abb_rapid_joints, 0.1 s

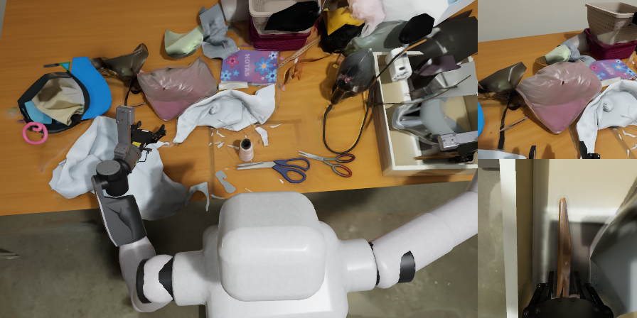R joints 66 68 -90 -23 11 -47 73, 324 -665 33, 1 12 -99, 100 -1 1, 31. L joints 9 19 -20 -117 1 54 -42, 463 318 125, 78 -23 -58, -28 -96 1, 70. Camera 5 54 1155, 30 -1 -95, -7 -100 -2
T_ROB_R: MoveAbsJ [65.7,67.7,-90.3,-23.0,11.1,-46.9,73.3], vmax, fine, tool0;
T_ROB_R: g_MoveTo 30.8;
T_ROB_L: MoveAbsJ [8.8,19.2,-20.5,-117.1,1.2,53.6,-42.2], vmax, fine, tool0;
T_ROB_L: g_MoveTo 70.4;

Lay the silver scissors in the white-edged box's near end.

T_ROB_R: MoveAbsJ [65.5,67.9,-90.3,-23.1,11.2,-46.7,73.1], vmax, fine, tool0;
T_ROB_R: g_MoveTo 30.1;
